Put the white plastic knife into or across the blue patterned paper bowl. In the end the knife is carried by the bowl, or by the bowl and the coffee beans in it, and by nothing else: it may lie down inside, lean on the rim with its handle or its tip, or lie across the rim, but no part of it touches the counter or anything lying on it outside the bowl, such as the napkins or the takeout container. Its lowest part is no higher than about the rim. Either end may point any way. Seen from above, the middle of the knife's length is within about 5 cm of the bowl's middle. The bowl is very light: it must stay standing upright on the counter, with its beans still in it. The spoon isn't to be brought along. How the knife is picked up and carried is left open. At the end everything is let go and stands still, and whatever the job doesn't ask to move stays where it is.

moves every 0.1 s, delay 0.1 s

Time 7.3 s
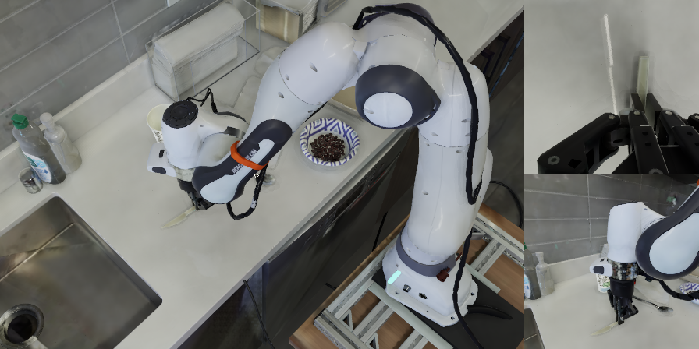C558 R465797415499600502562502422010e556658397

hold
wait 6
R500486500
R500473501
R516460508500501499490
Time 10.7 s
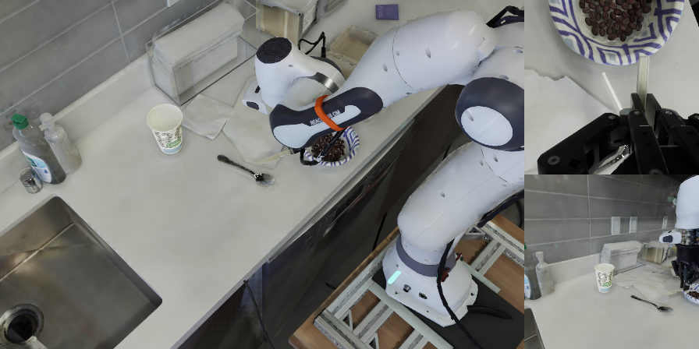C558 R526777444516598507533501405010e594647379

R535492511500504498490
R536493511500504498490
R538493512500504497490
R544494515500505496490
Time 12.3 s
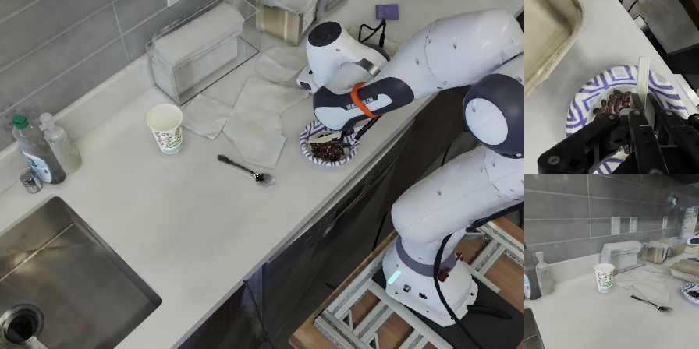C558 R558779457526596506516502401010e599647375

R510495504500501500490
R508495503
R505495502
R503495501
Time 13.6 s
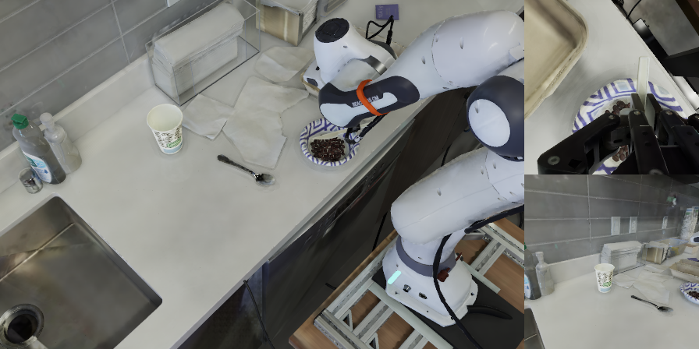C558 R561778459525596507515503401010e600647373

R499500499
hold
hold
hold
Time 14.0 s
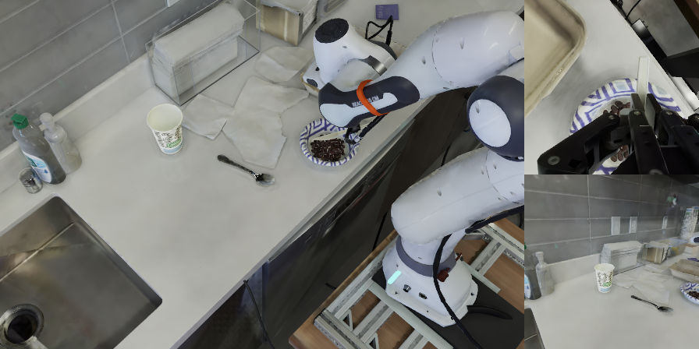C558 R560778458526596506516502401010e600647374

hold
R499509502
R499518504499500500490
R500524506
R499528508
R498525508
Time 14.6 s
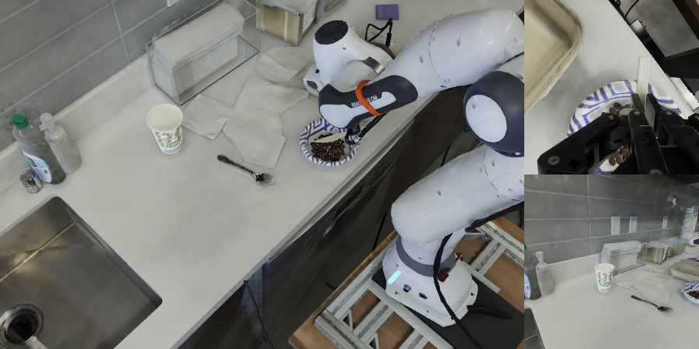C558 R561781458526596505516501401010e599647376

R498521507
R498515507
R498511507
R498508507
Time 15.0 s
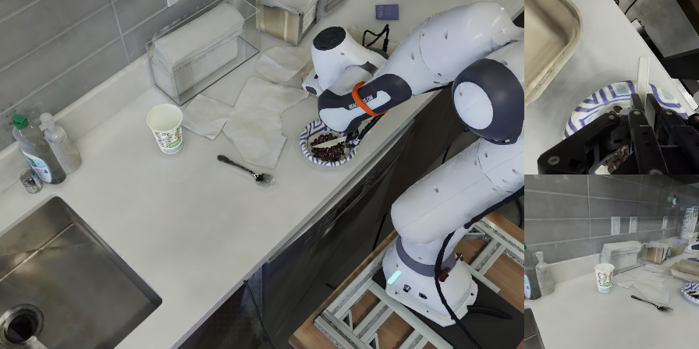C558 R561785458526596504517499401010e596647380

R498507507
R499506507502502501520
R499506507502502501520
R500504506501502501519
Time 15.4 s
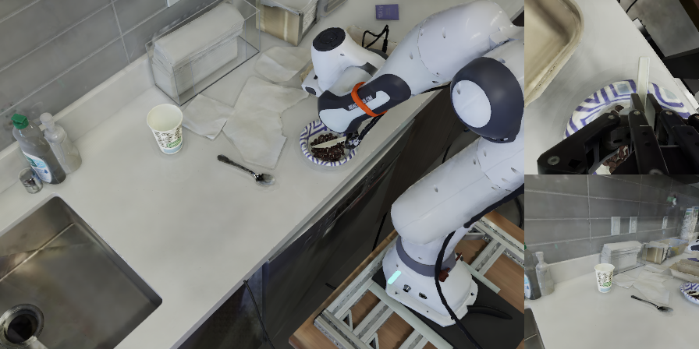C558 R560786459526596504516500401019e596647381

R500501504501501500510
R500489503
R499478503
R499457502500500500540
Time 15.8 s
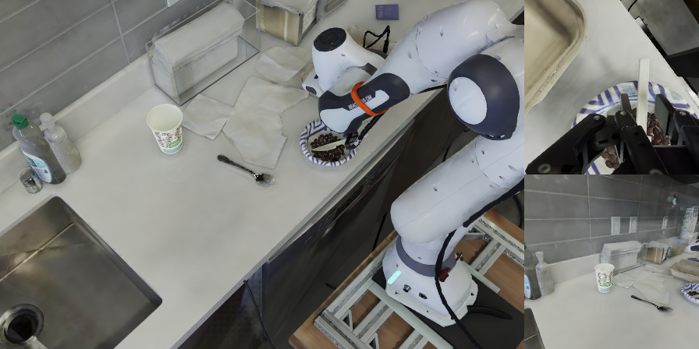C558 R560785460525597505515501401030e596647380

R501440498500500499540
R500430495499500500540
R497428491498499501540
R496448488498498502537
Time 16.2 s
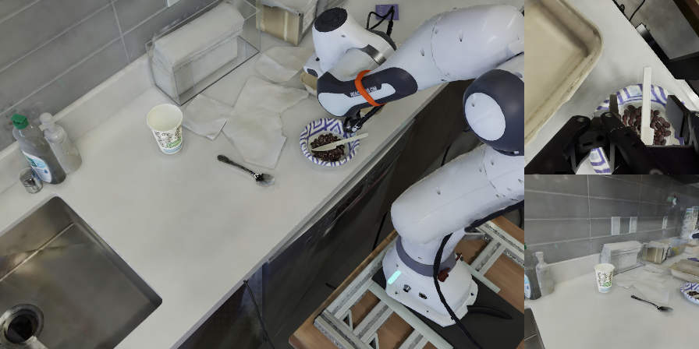C558 R562769463527596507514503401060e601647373

R495469487497498502528
R496487486497498501519
R496495486496499501510
R496498487496499501500
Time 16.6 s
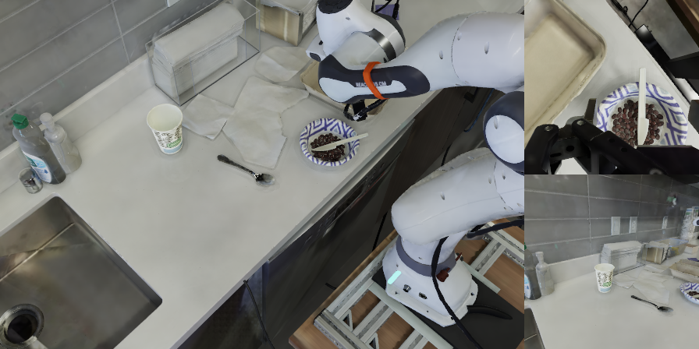C558 R562762463526596508514505401088e605649367

R496498487496499501500
R496497490497499501500
R497497493
R499497497
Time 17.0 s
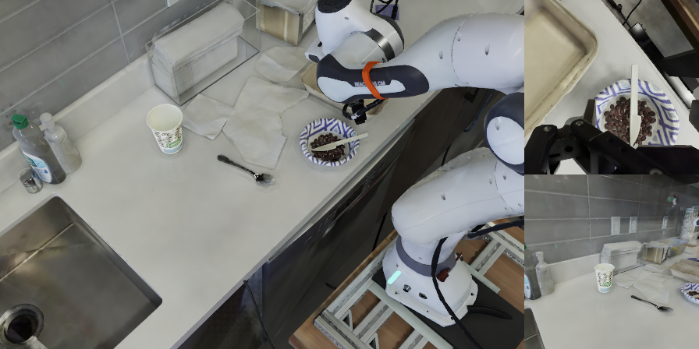C558 R560762460526596505515501401088e605649367

R500498499
hold
hold
hold
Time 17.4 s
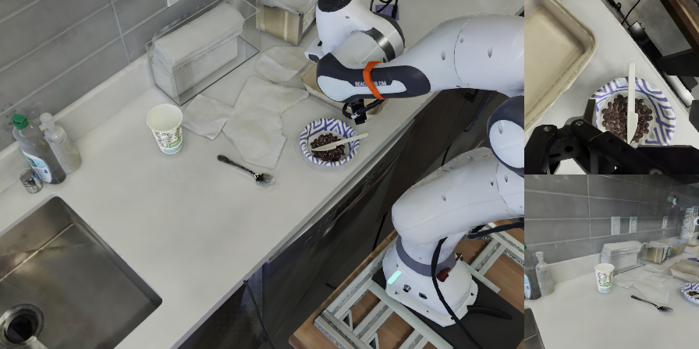C558 R560761460525597505515501401088e606649366

hold
hold
hold
hold
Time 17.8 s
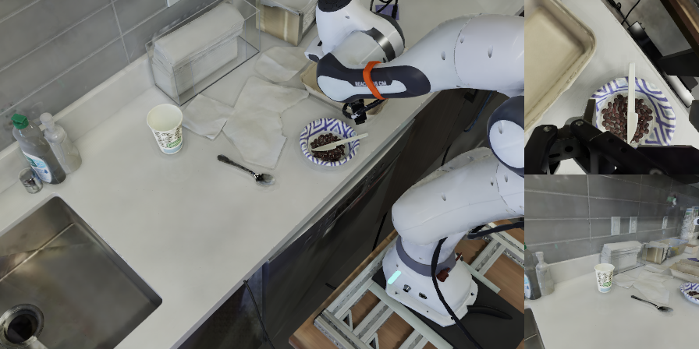C558 R560761460525597505515501401088e606649366

hold
hold
hold
hold
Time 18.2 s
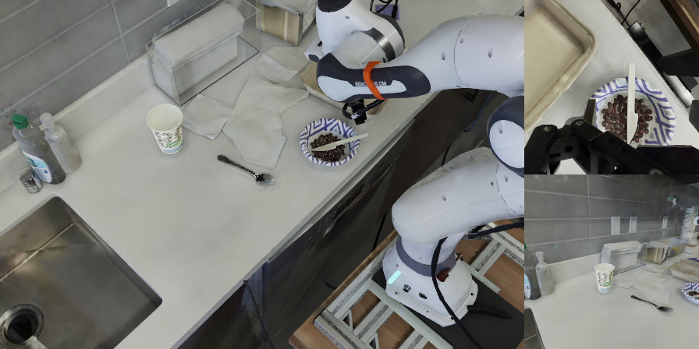C558 R560761460525597505515501401088e606649366

hold
hold
hold
hold
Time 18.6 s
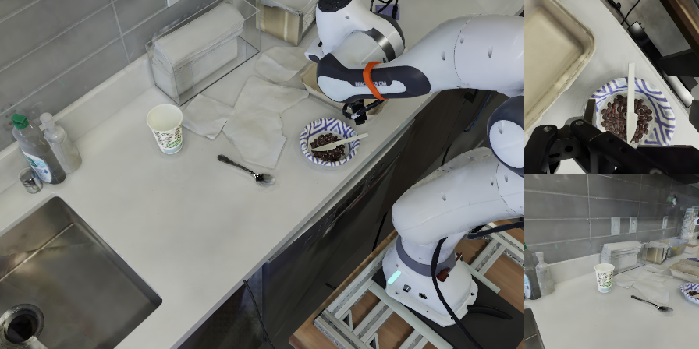C558 R560761460525597505515501401088e606649366

done
